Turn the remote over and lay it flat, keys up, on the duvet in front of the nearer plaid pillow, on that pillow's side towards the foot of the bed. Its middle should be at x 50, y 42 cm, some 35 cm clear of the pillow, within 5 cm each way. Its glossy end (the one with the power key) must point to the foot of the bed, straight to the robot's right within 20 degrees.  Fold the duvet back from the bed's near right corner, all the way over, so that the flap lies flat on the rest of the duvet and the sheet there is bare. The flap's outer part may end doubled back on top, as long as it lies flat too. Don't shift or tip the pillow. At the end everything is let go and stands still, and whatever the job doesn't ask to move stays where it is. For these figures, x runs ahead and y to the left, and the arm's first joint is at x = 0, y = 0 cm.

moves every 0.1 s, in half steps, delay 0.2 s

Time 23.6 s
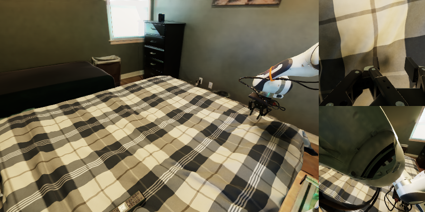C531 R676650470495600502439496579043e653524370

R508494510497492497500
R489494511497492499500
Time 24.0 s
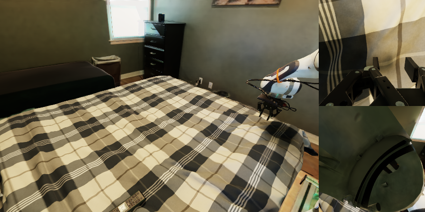C531 R688650469499600501439499580043e657525369

R498494505
R501496502
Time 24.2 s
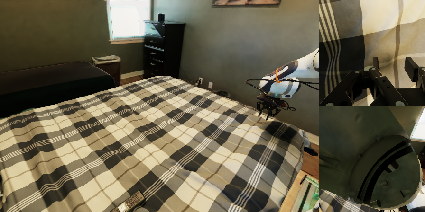C531 R686649470499600500438499579043e656526370

hold
hold
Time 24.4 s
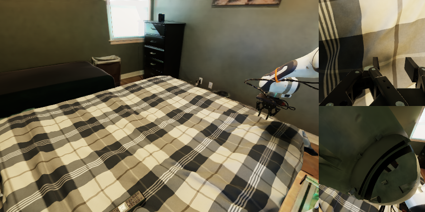C531 R686649470500600500438500578043e656526370

hold
hold
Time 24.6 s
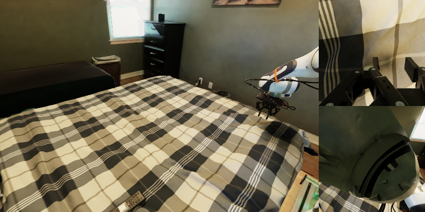C531 R687649470500600500437500578043e655526370

hold
hold
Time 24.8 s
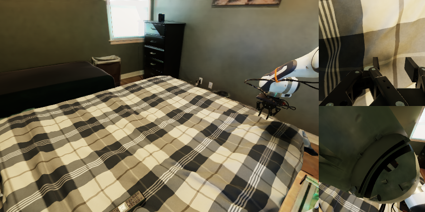C531 R687649470500600500437501578043e655526370

R497518499
R497534499
R498560501
R498580505
R500594511
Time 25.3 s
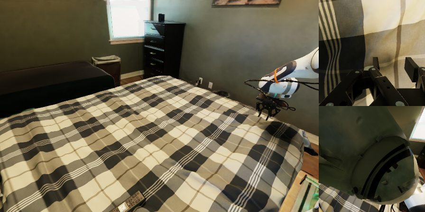C531 R687651469500600499437501578043e655527371

R502600514
R502588516
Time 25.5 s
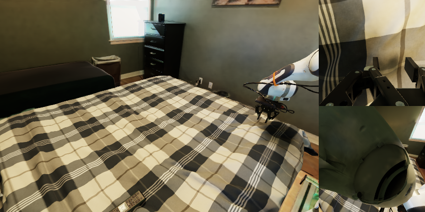C531 R686657468500600497437502578043e656530372

R503572518
R504548520
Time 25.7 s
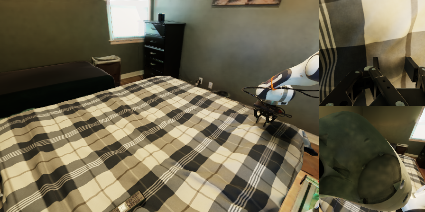C531 R686666467500600497437502577043e656535374

R504530520
R504516520506500500460
